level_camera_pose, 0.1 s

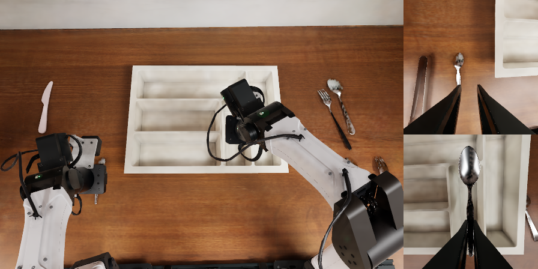R 112 788 321, -2 94 33, 100 3 -2, 10. L -252 807 207, 10 94 33, 99 -10 -2, 29. Camera 886, 1 93 37, 100 -1 0
R528697330498594533600503498010 L437702302510594533599490498029

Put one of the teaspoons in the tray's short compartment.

R528697331501594533600500497000 L432705303503595532600500491030
